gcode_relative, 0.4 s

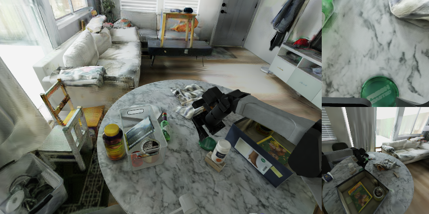R 519 -40 52, 34 -3 -94, -8 -100 1, 74. Camera 295 453 604, 59 -51 -63, -61 -79 6

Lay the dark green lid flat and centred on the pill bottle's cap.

G91 G1 X20.8 Y-11.2 Z-11.2 A0.2 B-3.6 C-5.7 S74.0
